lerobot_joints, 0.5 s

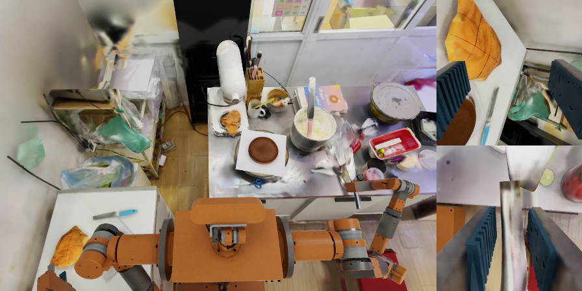R joints 91 -48 -53 -103 44 109 -23, 310 -652 181, 30 -2 -95, 7 -100 5, 21. L joints -53 -109 -13 -126 -87 72 -41, -32 671 210, 66 51 -55, 43 34 84, 60. Camera -93 27 1368, 48 -2 -88, -2 -100 1
{"right_j1.pos": 91.3, "right_j2.pos": -48.2, "right_j3.pos": -52.8, "right_j4.pos": -102.8, "right_j5.pos": 44.3, "right_j6.pos": 108.6, "right_j7.pos": -22.9, "right_grip.pos": 24, "left_j1.pos": -52.6, "left_j2.pos": -109.2, "left_j3.pos": -13.1, "left_j4.pos": -125.8, "left_j5.pos": -86.5, "left_j6.pos": 71.6, "left_j7.pos": -40.7, "left_grip.pos": 68}

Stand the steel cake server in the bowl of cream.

{"right_j1.pos": 103.5, "right_j2.pos": -49.0, "right_j3.pos": -55.5, "right_j4.pos": -106.9, "right_j5.pos": 46.9, "right_j6.pos": 106.7, "right_j7.pos": -14.7, "right_grip.pos": 11, "left_j1.pos": -52.6, "left_j2.pos": -109.2, "left_j3.pos": -13.1, "left_j4.pos": -125.8, "left_j5.pos": -86.5, "left_j6.pos": 71.6, "left_j7.pos": -40.7, "left_grip.pos": 67}
